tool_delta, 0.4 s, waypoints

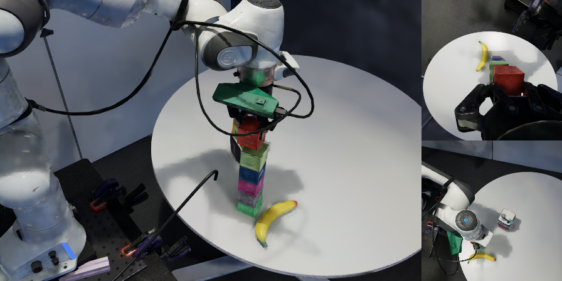R 101 749 770, 0 100 -1, -89 1 46, 48. Camera 1064, 0 71 70, 100 0 0

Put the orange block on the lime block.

R498490514499499498460
